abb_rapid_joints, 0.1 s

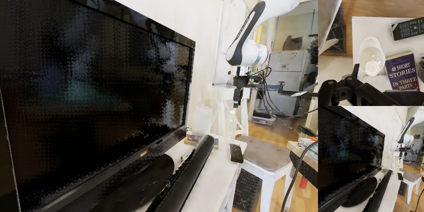R joints -31 24 -29 -126 19 146 -52, 480 268 229, 0 -1 -100, -93 36 0, 88. Camera -453 505 410, 95 22 -22, 23 -97 4
MoveAbsJ [-30.8,23.6,-29.0,-126.4,19.4,146.5,-51.6], vmax, fine, tool0;
g_MoveTo 88.0;

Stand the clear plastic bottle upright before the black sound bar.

MoveAbsJ [-31.9,24.5,-28.1,-124.9,20.6,146.3,-53.1], vmax, fine, tool0;
